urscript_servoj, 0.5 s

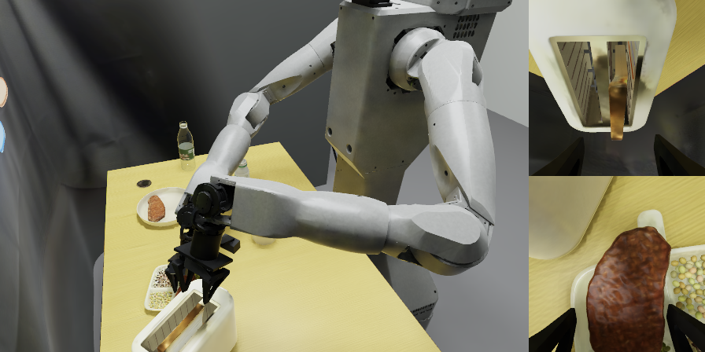R joints -58 -7 86 52 -48 -40 17, 679 180 41, 23 45 -87, 89 -46 0, 71. L joints 46 51 -50 -92 -51 -22 84, 668 358 244, 32 25 -91, -61 79 1, 54. Camera 691 841 854, -28 -78 -56, -94 34 0
servoj([-1.0106, -0.1191, 1.4930, 0.9109, -0.8314, -0.6915, 0.3038]) # right
rq_move(53) # right
servoj([0.8040, 0.8922, -0.8652, -1.6119, -0.8875, -0.3821, 1.4748]) # left
rq_move(102) # left

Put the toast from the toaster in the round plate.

servoj([-1.0696, -0.2599, 1.4744, 1.1752, -0.8941, -0.8107, 0.2681]) # right
rq_move(52) # right
servoj([0.7845, 0.8775, -0.8903, -1.5304, -0.9448, -0.4198, 1.3584]) # left
rq_move(136) # left
